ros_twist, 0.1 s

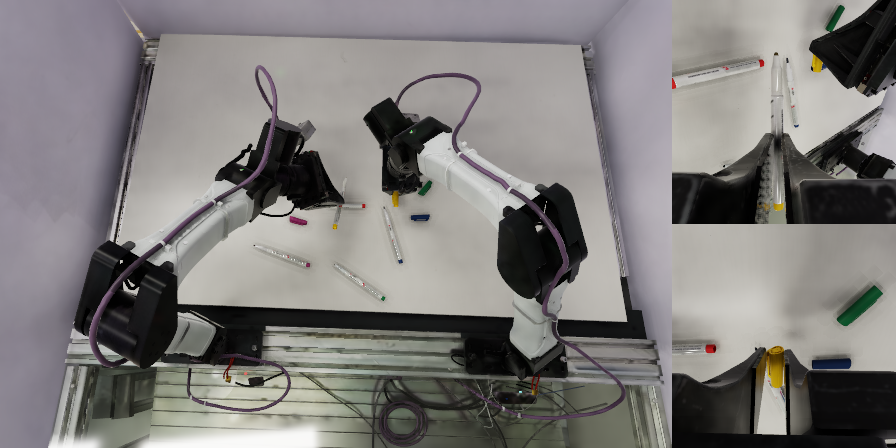R 344 -65 50, 25 -2 -97, 0 -100 2, 13. L 294 63 112, 31 -62 -72, 8 -74 67, 9. Camera 3 47 880, 29 2 -96, 4 -100 -1

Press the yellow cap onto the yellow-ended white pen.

right_twist: {linear: {x: -0.018, y: -0.084, z: 0.049}, angular: {x: 0.17, y: -0.07, z: -0.58}}
right_gripper: {position: 0.000}
left_twist: {linear: {x: -0.020, y: -0.056, z: 0.000}, angular: {x: -0.10, y: -0.06, z: -0.22}}
left_gripper: {position: 0.000}
